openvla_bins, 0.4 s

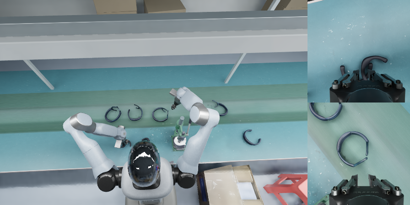R 173 50 1305, -13 39 91, 59 -71 39, 25. L -269 383 1341, -4 50 87, -98 -18 6, 21. Camera 1360, 0 -55 -84

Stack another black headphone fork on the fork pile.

128 128 128 128 128 128 64 128 130 133 128 128 128 42
